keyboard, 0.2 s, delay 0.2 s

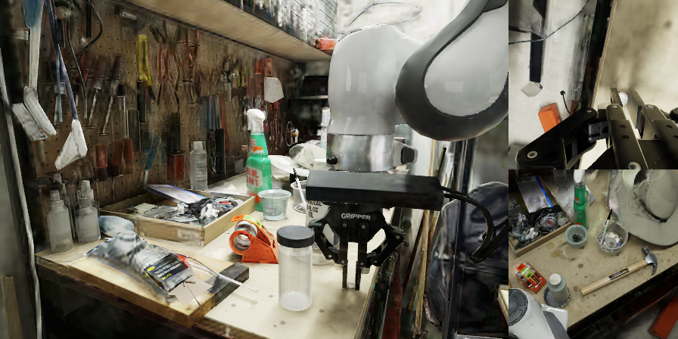R 140 249 432, -1 100 0, -95 -1 30, 14. Camera 264, 0 18 98, 100 2 0

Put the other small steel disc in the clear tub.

> d21 r40 w14 x14
